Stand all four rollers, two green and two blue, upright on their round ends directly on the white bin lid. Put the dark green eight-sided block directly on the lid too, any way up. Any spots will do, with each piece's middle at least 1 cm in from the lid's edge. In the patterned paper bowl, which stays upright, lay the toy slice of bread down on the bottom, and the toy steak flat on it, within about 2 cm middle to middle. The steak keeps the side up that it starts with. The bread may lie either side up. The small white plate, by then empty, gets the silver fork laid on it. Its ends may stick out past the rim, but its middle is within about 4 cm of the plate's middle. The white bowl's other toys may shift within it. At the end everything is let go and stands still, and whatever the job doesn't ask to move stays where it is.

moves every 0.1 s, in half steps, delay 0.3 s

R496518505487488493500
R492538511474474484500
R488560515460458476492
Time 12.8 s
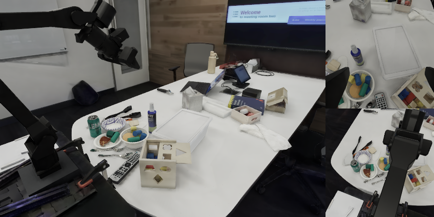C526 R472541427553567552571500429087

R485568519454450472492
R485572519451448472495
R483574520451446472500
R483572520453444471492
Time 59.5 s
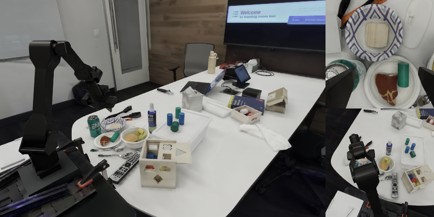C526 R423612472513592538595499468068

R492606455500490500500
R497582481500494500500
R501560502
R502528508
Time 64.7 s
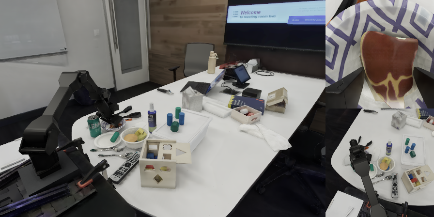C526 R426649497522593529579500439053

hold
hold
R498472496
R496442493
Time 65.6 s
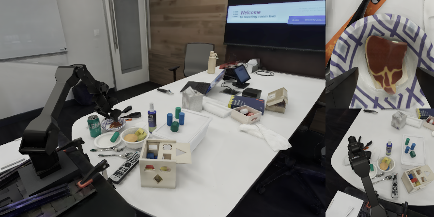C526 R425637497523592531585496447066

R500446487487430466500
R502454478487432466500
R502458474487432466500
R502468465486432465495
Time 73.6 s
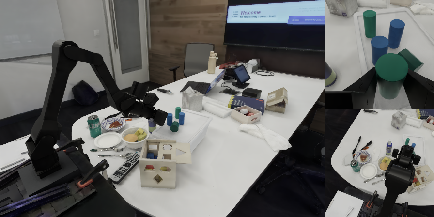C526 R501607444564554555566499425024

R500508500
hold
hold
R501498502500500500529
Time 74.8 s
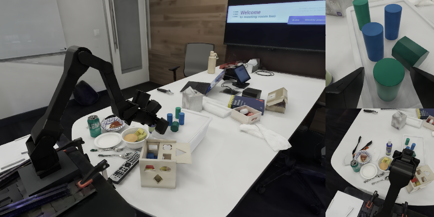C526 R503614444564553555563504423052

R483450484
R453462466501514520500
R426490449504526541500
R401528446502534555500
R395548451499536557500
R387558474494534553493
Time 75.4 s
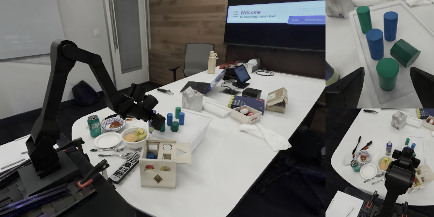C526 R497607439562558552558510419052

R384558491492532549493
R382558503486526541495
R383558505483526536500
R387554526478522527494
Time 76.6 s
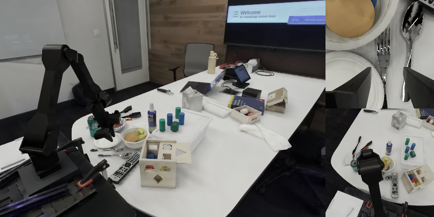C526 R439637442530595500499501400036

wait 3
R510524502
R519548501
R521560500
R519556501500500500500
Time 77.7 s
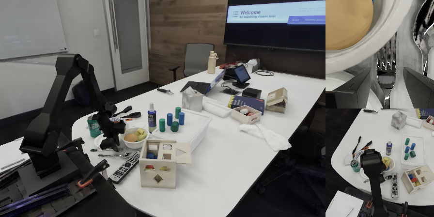C526 R444651443530595500499500400036

R498502501500500500464
R497502499500500500464
R499498498500500500477
R504494500502502499480
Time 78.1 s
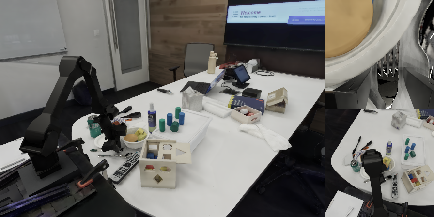C526 R445653443530595500499500400030

R499498498501500502481
R500498500500500500481
hold
hold
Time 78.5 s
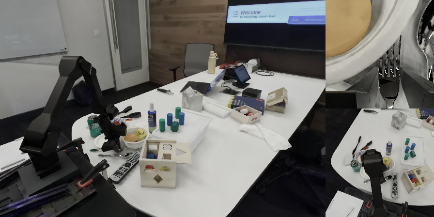C526 R445653442530595500499500400021

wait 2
R496492493500490500490
R493484488500478500490
R484470474500482500490
R476458467500494500490
R470440477500496500490
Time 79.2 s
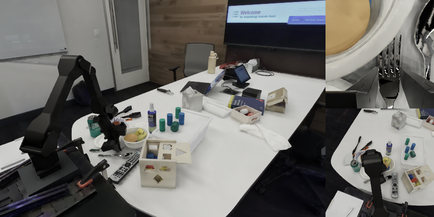C526 R444652442530595501503500400021

R468424499500488500490
R447422532500472500490
R426424557500460500490
R443448593500462500490
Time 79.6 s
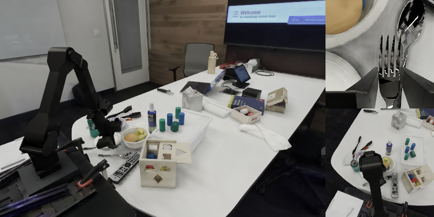C526 R440642438530595504510501401021

R471472617500472500490
R520514616499486498490
R552542599
R554566564
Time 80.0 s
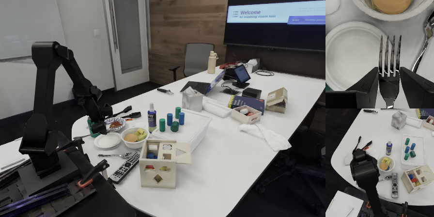C526 R429630452528595510533501406021

R537574539
R513568516
R505556506
R501530502
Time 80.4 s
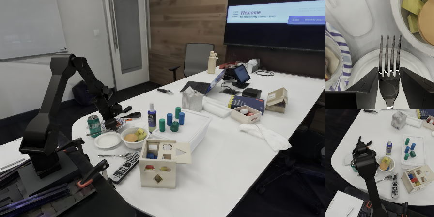C526 R437639469528595511537500407021

R501510502
R500500500
hold
hold
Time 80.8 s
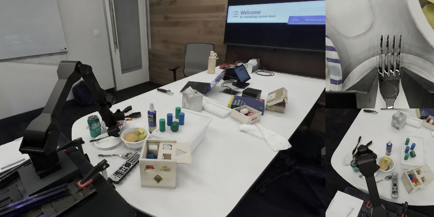C526 R438648470528595511537500407021

R500504500
R500510500
R500508500500502500517
R500504500500502500517
R499500503502500499516
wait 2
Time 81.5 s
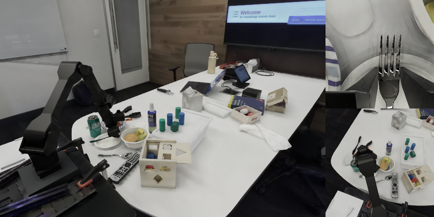C526 R438649470528595511536500407030

hold
hold
hold
hold
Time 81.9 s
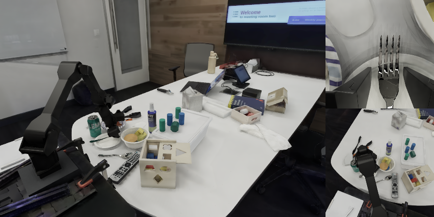C526 R438649470528595511536500407036

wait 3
R498476496
R495450496
R500422487500502500500
R506408477
R515398467498506501508
R521394462500508500508
R520400460500508500508
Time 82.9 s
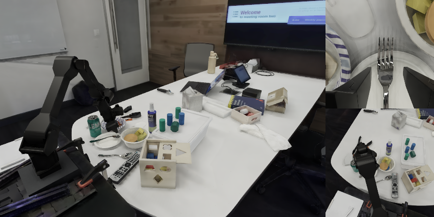C526 R437638469528595511536500407036

R519408463500506500500
R515434472500504500505
R510454481
R504478491
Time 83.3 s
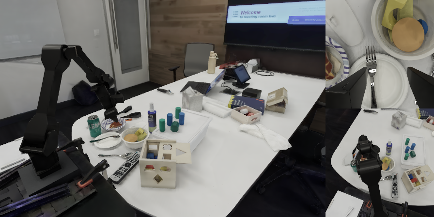C526 R441617462529595510532500405046

R501492497
hold
hold
hold
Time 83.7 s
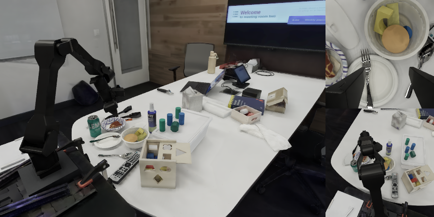C526 R443609459529595509530500405050

hold
hold
hold
hold
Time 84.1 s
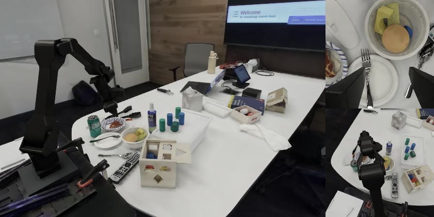C526 R443609459529595509530500405050

hold
hold
hold
hold
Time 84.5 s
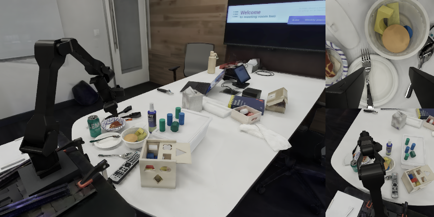C526 R443609459529595509530500405050

hold
hold
hold
hold
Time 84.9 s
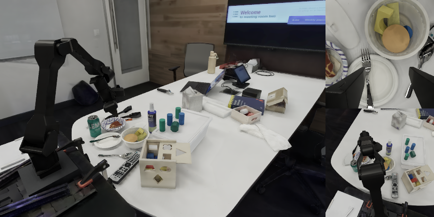C526 R443609459529595509530500405050

done
